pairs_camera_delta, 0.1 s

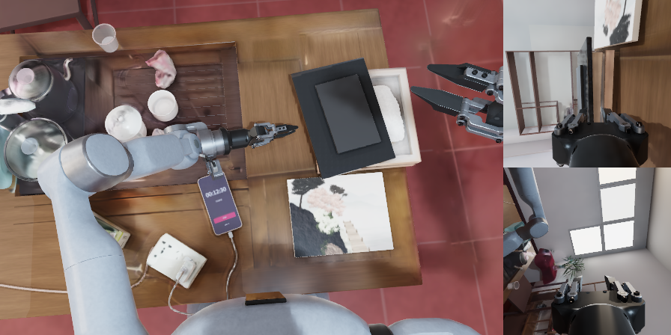R 194 -95 473, -94 -32 7, 5 -34 -94, 44. L 106 -98 1116, 96 -18 23, -18 25 95, 27. Camera 1139, 0 -22 -98

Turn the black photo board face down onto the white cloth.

R: position x=+0 y=+0 z=+0 rotation rx=-0.1 ry=+0.0 rz=+0.1 grip=+1 | L: position x=+0 y=+1 z=-6 rotation rx=-2.3 ry=-7.5 rz=+2.1 grip=-27
